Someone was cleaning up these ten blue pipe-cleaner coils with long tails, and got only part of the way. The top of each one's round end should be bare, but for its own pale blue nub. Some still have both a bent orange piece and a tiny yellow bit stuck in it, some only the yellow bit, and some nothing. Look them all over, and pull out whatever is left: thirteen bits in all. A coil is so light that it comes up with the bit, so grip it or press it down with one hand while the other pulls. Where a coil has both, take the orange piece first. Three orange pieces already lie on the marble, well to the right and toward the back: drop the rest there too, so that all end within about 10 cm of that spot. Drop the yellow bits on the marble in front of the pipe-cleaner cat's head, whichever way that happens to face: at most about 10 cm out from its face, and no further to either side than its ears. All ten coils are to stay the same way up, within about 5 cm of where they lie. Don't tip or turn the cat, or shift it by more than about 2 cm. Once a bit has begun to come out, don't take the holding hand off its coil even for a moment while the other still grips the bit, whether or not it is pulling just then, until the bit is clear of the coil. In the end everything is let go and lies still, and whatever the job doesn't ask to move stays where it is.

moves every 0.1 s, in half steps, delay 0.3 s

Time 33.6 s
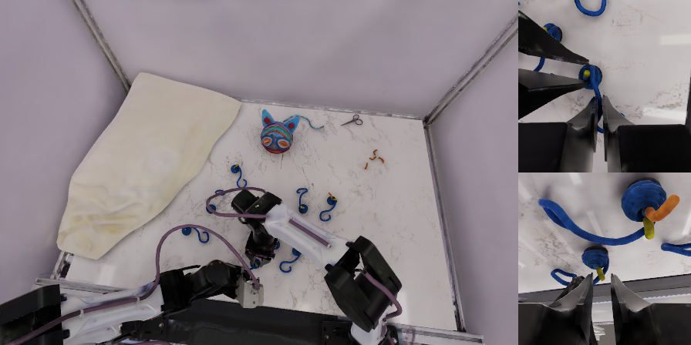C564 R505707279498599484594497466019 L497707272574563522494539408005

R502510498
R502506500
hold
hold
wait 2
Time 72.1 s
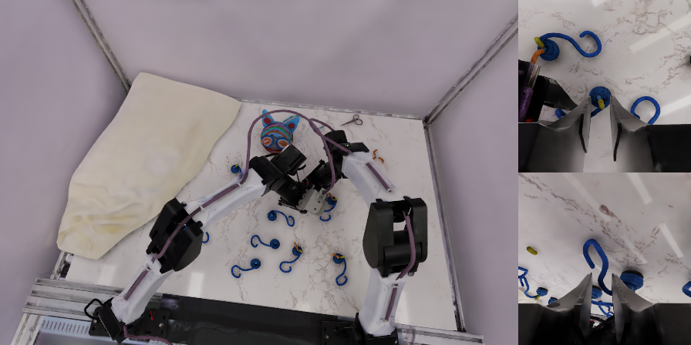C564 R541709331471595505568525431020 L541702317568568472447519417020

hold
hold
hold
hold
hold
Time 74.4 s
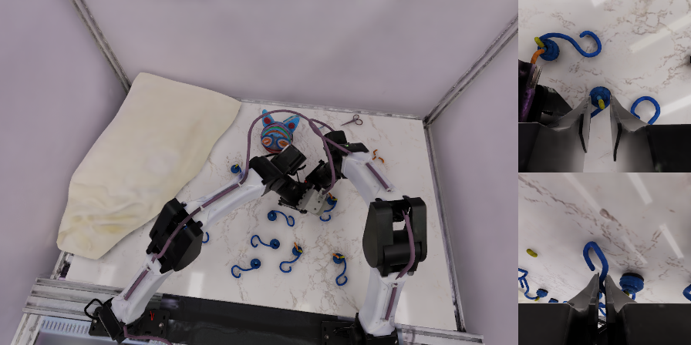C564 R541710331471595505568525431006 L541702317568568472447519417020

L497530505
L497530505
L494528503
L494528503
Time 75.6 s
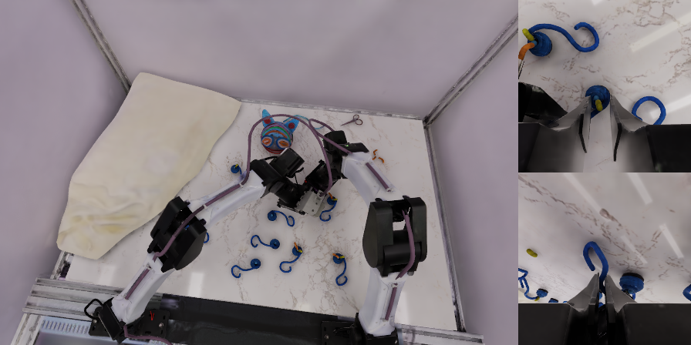C564 R541710331471595505568525431006 L541707317568568472447518417020

L500496498
hold
L500496498
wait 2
L500496498
L502494498
L502496498
L502496498
L502496498
L502496498
L502496498
L500496498
L500496498
L500496500
L500496498
L500496500
L500496500
L500496500
L500496500
L502494500
L502496500
L502494500
L500494500
L500494502
L500494500
L502494500
L502494500
L502494500
L500494502
L500494502500500500480
L500494502500500500480
L500494500500500500489
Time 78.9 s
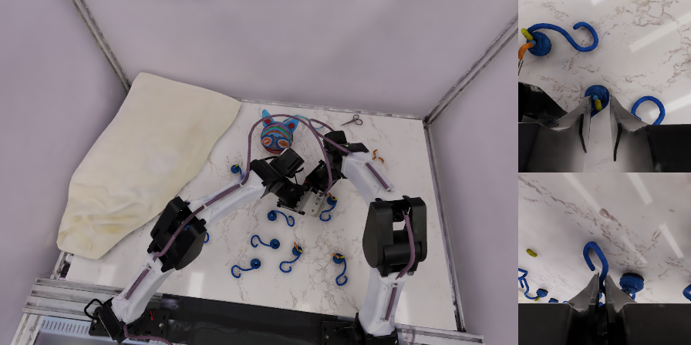C564 R541710331471595505568525431006 L540707317568568471447518417020

hold
hold
hold
L500492500
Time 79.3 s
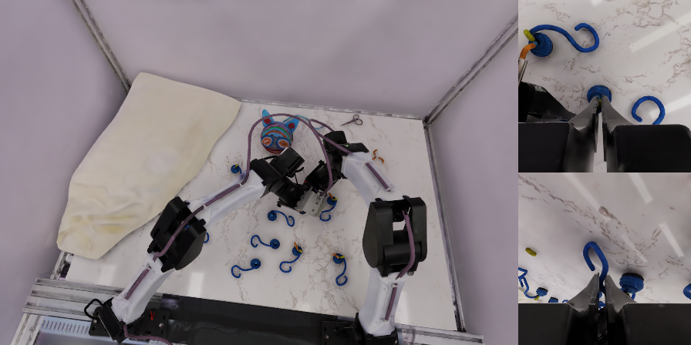C564 R541710331470595505568525431006 L540706317568568471447518417003

L500482500
L500472500
L500462500
L498460500
L496456499
L496466499
L495480497
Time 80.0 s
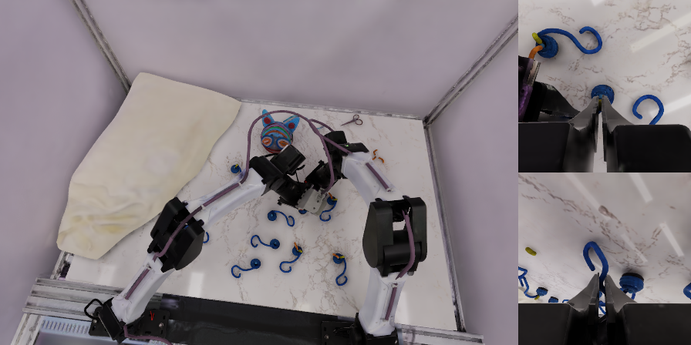C564 R541710331470595505568525431006 L541703317568568471447518417003

L495492497
L498492498
L500492500
L500490500
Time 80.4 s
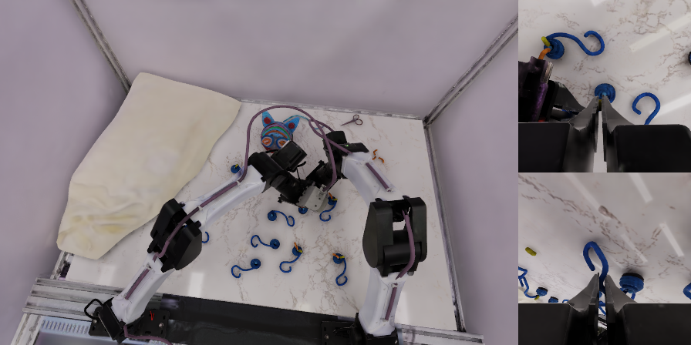C564 R541710331470595505568525431006 L541699317568568471447518417003

L502490502
L502490502
L502494502
hold
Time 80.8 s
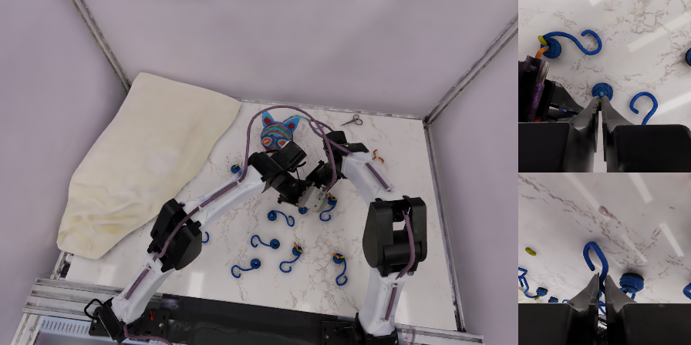C564 R541710331470595505568525431006 L540699317567568471447517417003

hold
hold
hold
R500498502502500500526 L492494501502498500497
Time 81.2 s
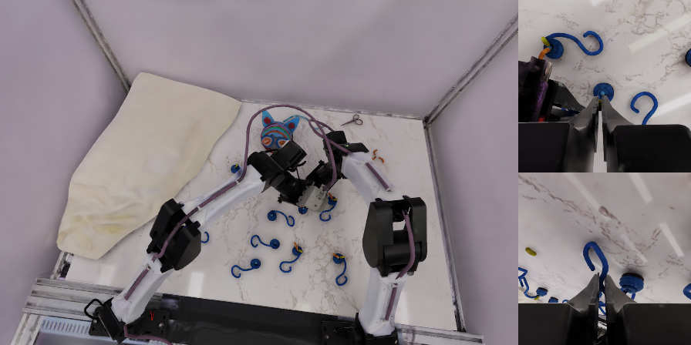C564 R541710331470595505568525431006 L540698317567568471447518417003

R500498502502500500526 L484486504
R500498500500500500522 L473482508504496499497
L466486513506494499497
R501488496 L453496523506490499497
R503478493 L449502536508488499497
R505462491 L449504550512484496497
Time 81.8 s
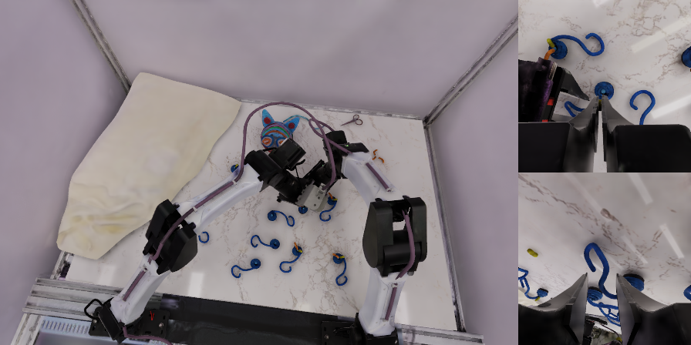C564 R541710332470595506568525431030 L539694317569567472447519417003

R506446489 L450506560515484494498
R508424489504498501500 L454510572519480491497
R510414486 L462512583523476491497
R509422493512494502500 L467518594527472488498
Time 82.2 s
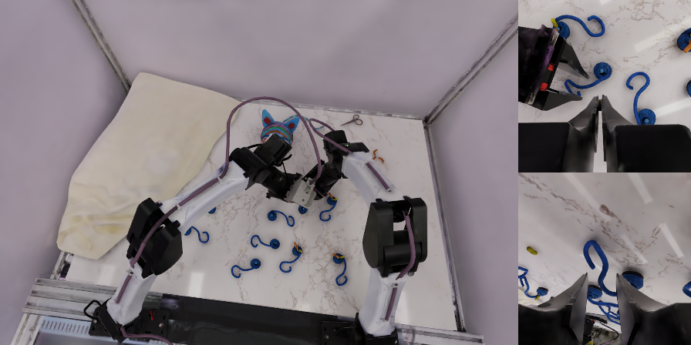C564 R541709331471595505568525431030 L531691320571567477453522415003

R508434501518492501500 L475522601527470488498
R503464508525488502491 L477530606528468486497
R498484514531484502491 L482534608528468486498
R493498521535482503493 L481548602528468486498
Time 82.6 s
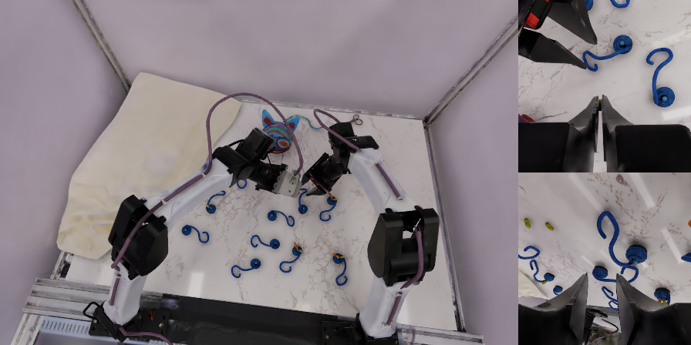C564 R541697332470595511569529434030 L525691330576564490462531413003

R488500526539480502500 L484556597526470486498
R483494533541480504500 L488568583523474489498
R479488535543480504500 L490578568517478491498
R469486537543480506500 L493592548510484497498
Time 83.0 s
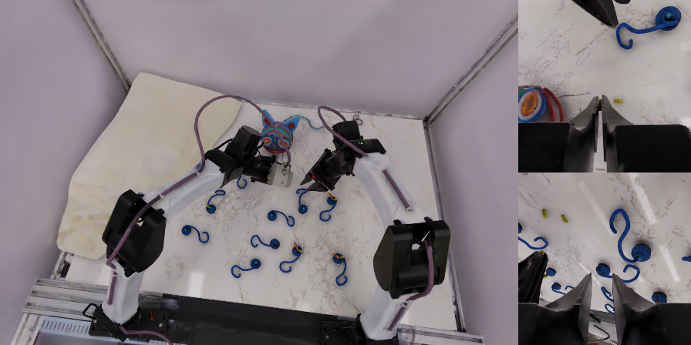C564 R542693333469593522573538443022 L521694342581559507476544413003

R459490536543476506500 L492608529502488502498
R439496537543474506500 L472580518489492506517
R425498539543474504500 L451546513477494507517
R413498539541474502500 L432518516467496509515
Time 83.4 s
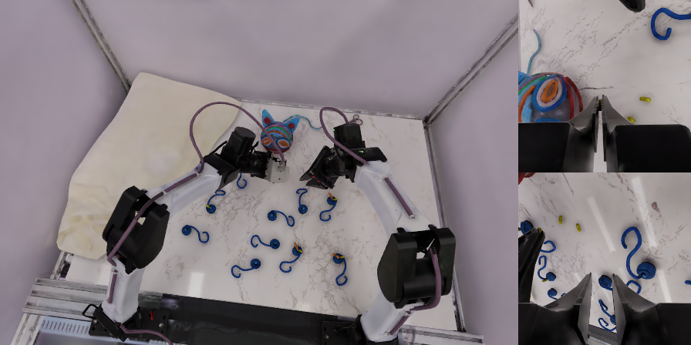C564 R541692337467587536576547456022 L521696350584551519486554417003

R411494540541476502500 L421500516459500508500
R413496541538480500500 L421490512456504504500
R417504541536484501500 L423498499452506505500
R419510538534486499500 L421520487446508506500
